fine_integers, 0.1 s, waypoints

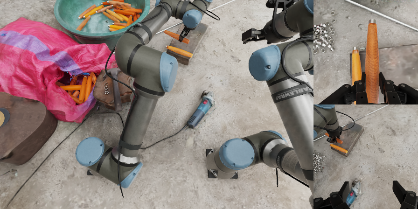R 376 -349 433, 50 1 -87, 0 -100 -1, 88. L 695 -112 141, 14 26 -96, 87 -50 -1, 28. Camera -176 16 977, 45 1 -89, 2 -100 -1
37599,-34856,43320,-30242,43,-8064,8756,69453,-11164,14097,-25661,-14756,-3778,2848

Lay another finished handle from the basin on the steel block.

37599,-34856,43322,-30242,43,-8065,8760,67878,-14949,8315,-25266,-15403,-3792,42
